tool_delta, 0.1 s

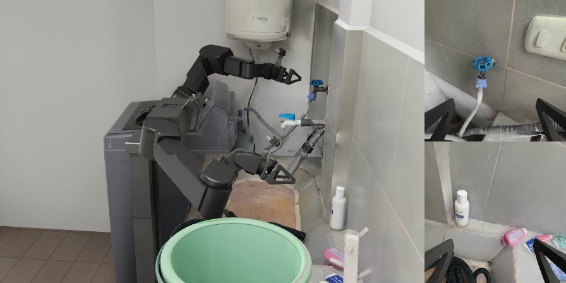R 246 609 1333, 93 34 -12, -3 -27 -96, 99. L 355 424 2005, 88 26 40, 41 0 -91, 99. Base. Camera 834, 0 34 94, 100 0 0

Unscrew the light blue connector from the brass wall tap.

R500500500500500500499 L500500500500500500500
